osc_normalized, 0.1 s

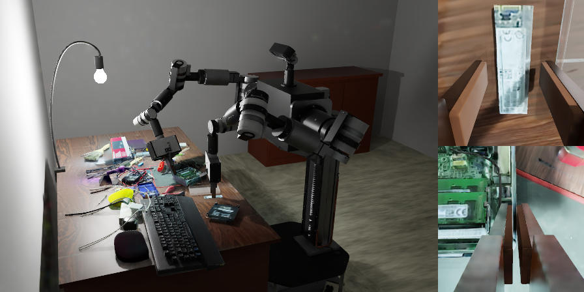R 527 -76 44, -20 54 -82, 93 36 0, 3. L 413 140 22, 0 -1 -100, -19 -98 1, 33. Camera 947 1676 824, -32 -88 -34, -94 34 0

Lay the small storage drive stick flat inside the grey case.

[0.000, 0.000, 0.000, 0.000, 0.000, 0.000, 1.00, 0.000, 0.000, -0.004, 0.000, 0.000, 0.000, 0.10]
